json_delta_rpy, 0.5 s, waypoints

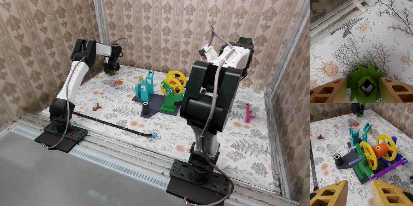R 266 -204 274, 42 79 -45, 89 -46 1, 27. L 587 449 23, 39 49 -78, 80 -60 2, 39. Camera -405 -304 598, 76 31 -58, 38 -92 0

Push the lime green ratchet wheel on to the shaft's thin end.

{"right": {"position": {"x": 0.0, "y": 0.1, "z": 0.1}, "rotation": {"roll": 0.0, "pitch": 0.0, "yaw": 0.1}, "grip": 0.30}, "left": {"position": {"x": -0.2, "y": -1.1, "z": -2.5}, "rotation": {"roll": -0.2, "pitch": 0.6, "yaw": 0.4}, "grip": 0.20}}
